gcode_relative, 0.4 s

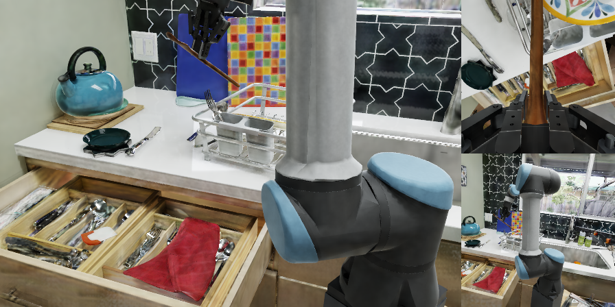R 578 -74 546, 8 32 -95, -100 0 -8, 21. Camera -221 538 749, 68 -60 -43, -66 -75 0

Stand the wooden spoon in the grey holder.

G91 G1 X-72.1 Y-19.5 Z13.0 A24.8 B-2.2 C-17.4 S0.1
